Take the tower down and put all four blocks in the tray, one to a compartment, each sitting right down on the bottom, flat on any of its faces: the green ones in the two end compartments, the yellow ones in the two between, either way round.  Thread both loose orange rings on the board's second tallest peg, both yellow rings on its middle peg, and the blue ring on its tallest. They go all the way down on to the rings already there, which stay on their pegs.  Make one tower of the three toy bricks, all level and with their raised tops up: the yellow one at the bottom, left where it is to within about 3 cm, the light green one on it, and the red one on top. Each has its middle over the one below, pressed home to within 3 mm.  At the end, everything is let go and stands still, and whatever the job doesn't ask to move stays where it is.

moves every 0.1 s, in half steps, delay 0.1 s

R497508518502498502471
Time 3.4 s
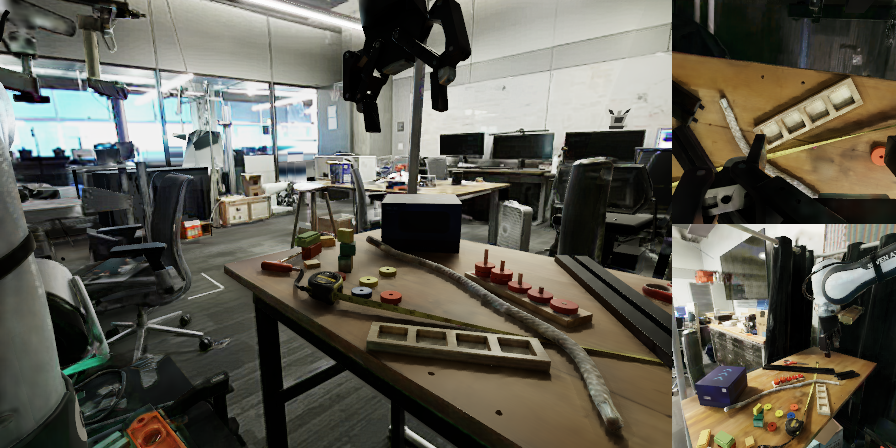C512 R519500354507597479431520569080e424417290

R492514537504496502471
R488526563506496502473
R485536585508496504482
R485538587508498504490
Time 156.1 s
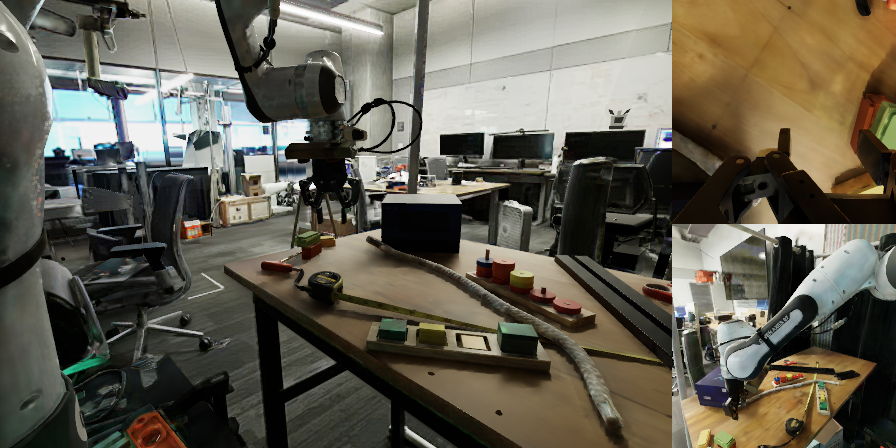C512 R496546451503600503405503532048e462431345

R454506543494518504500
R460508538494518504500
R468510534492518504500
R472510530492518504500
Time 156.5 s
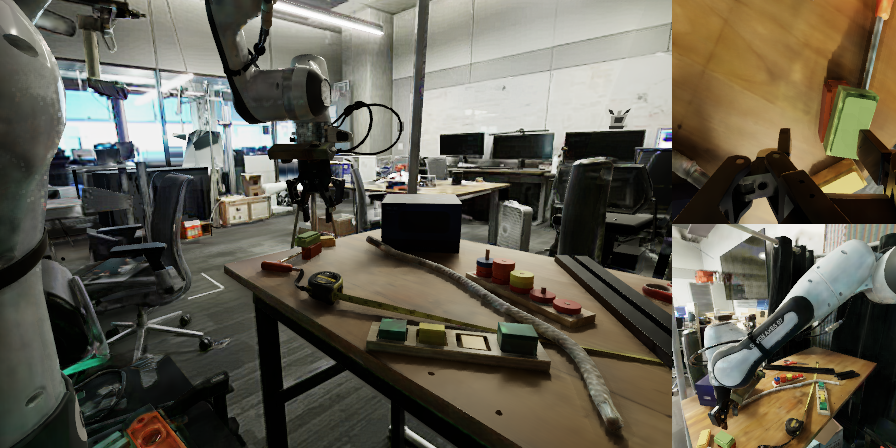C512 R488547457502600503408501539048e461433348

R476510528492516504500
R479510525494514504500
R485514519494514504500
R491516515494514504500
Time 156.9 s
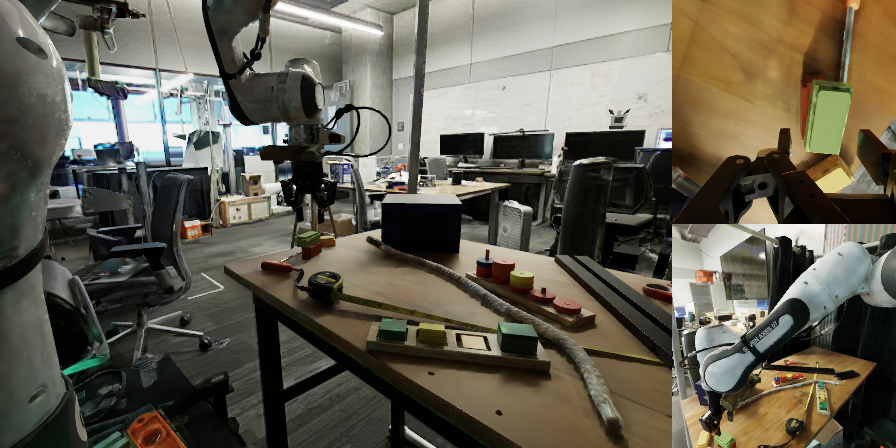C512 R484548460501600502410500544048e461435350

R493520512494514504500
R495522512494514504500
R497518512494512504500
R499514510496510502500
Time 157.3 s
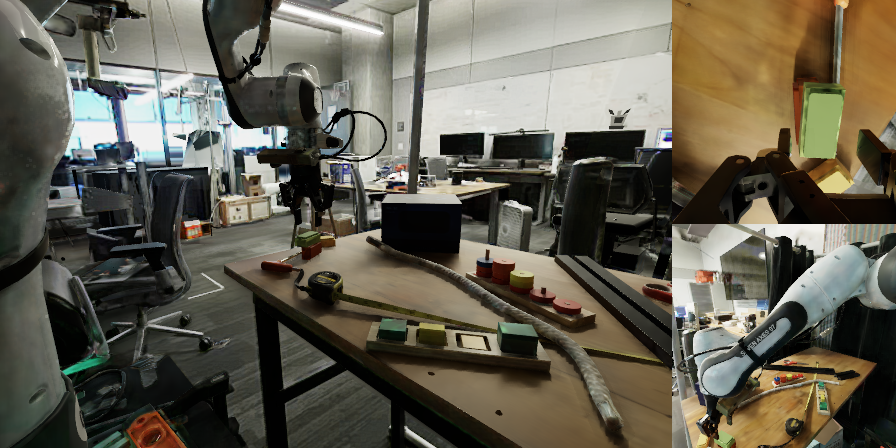C512 R483550460501600501412500548048e461436351

R501512510496506502500
R501508510496506502500
R503508510496506502500
R503506510496504502500
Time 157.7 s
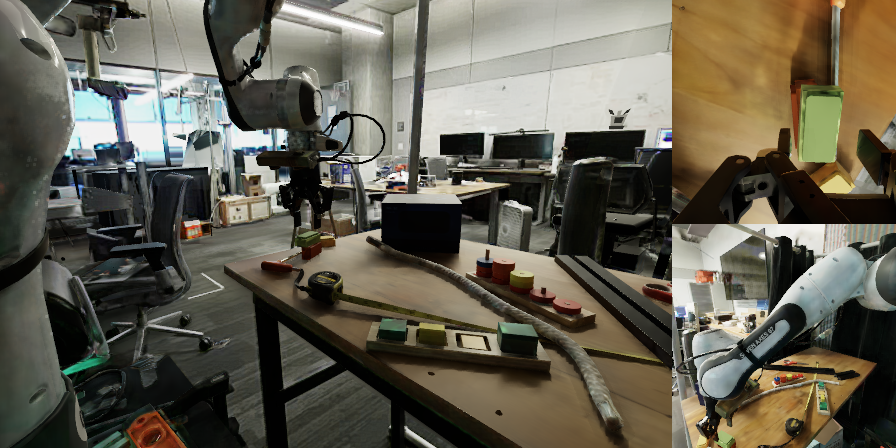C512 R483551461500600501413500549048e461436352

R503506510
R503506510
R503506510
R502506506
R500504504
hold
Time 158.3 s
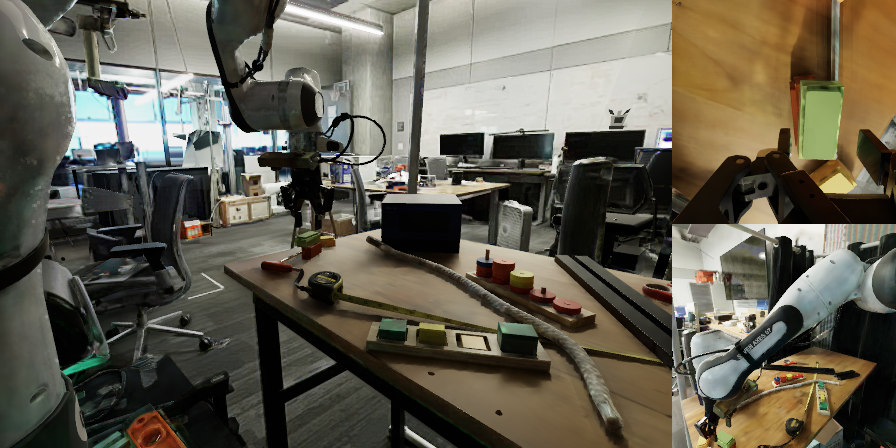C512 R483552462500600500413500550048e461437353

hold
R498498498
R498498496
R498498496
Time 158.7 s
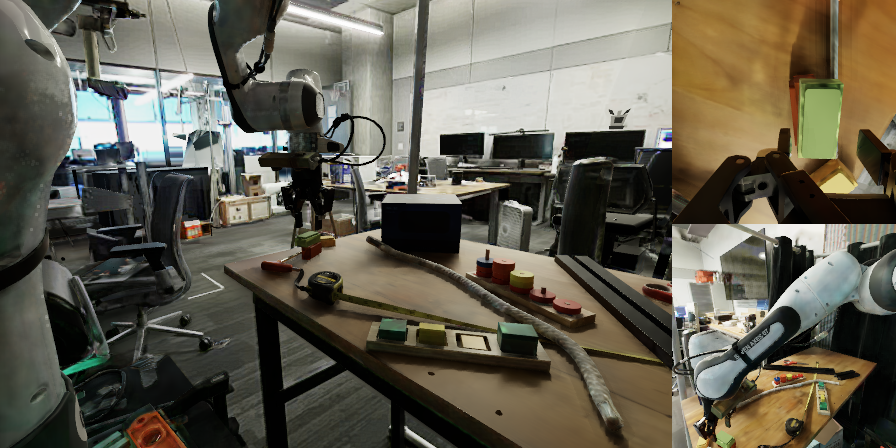C512 R483552462500600499413500550048e461438354

R498498496
R500498496
R500498496
R500498496
R500498496
R500498496
hold
R500498496
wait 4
R500510496
R500520498
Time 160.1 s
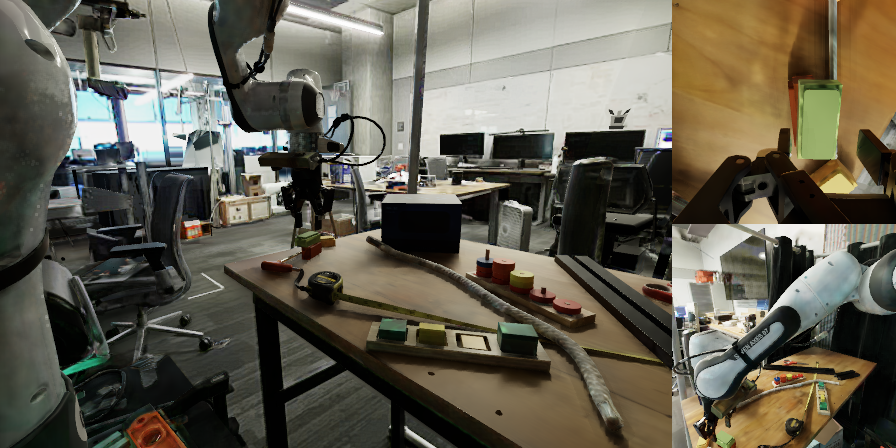C512 R483552462499600499414500550048e461438354

R500520500
R500524504502502500500
R502524508
R503528512
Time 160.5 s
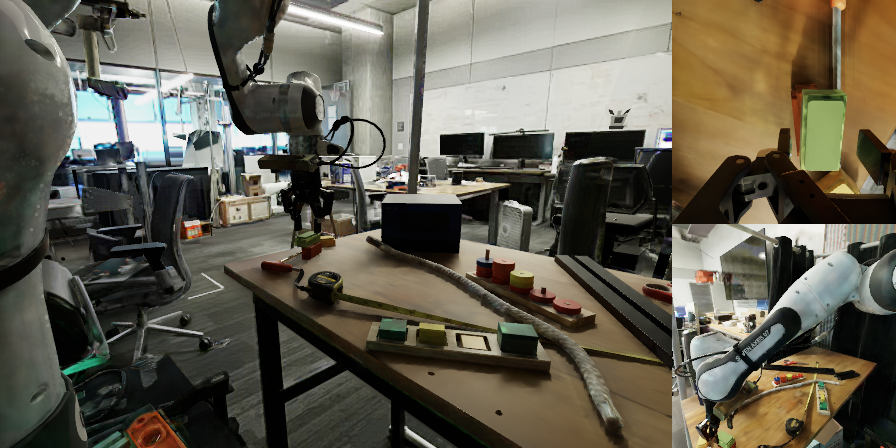C512 R483554460499600498414500550048e462438354

R501530514
R501528518
R501530518
R501530520
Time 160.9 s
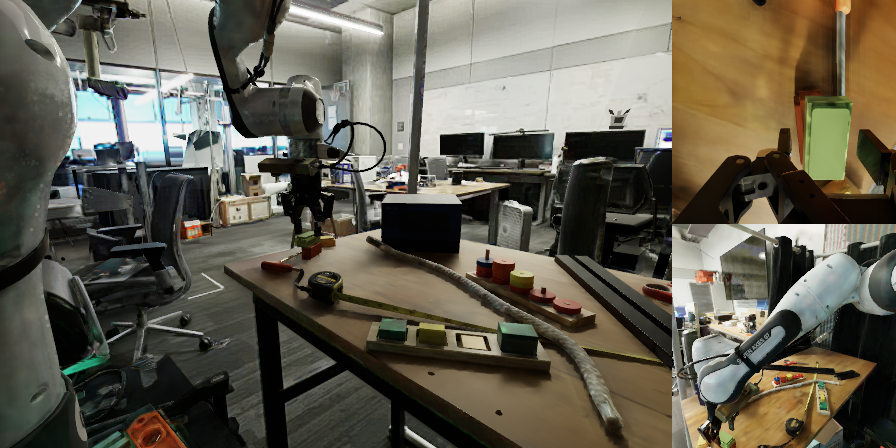C512 R483556459499600497414500551048e462438354

R501526520
R501522520
R501518520
R501516520
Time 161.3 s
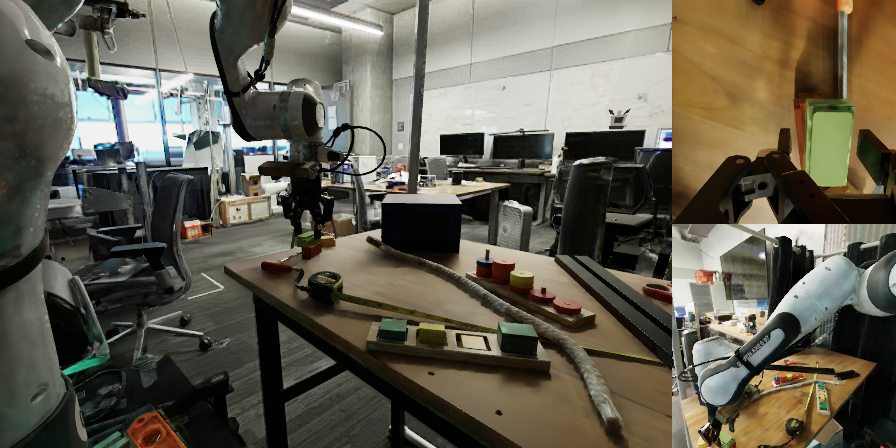C512 R483557460499600498414500551048e462439355

R503514516
R503510512
R503506510
R504500508
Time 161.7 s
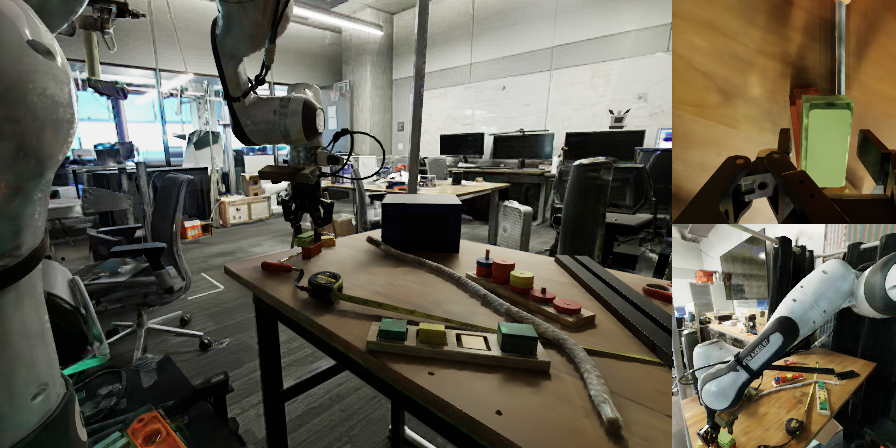C512 R482559461499600500414499551048e462440356

R504496506
R504496504
hold
hold
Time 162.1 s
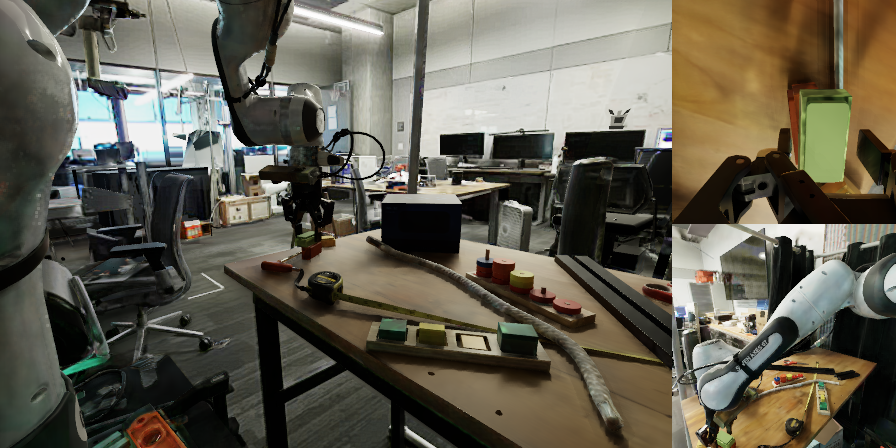C512 R483559462499600500414499551048e462440356

hold
hold
hold
hold
